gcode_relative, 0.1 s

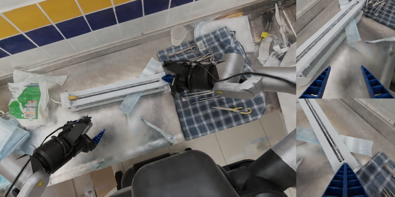R 394 -145 103, 38 55 -75, 82 -57 0, 0. L 293 166 132, 36 -61 -71, -86 -52 0, 67. Camera 194 -9 892, 18 -6 -98, -31 -95 0

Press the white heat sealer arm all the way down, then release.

T1 G91 G1 X-0.1 Y1.0 Z18.9
T2 G91 G1 X0.0 Y0.0 Z0.0 A0.0 B0.0 C0.0 S67.8
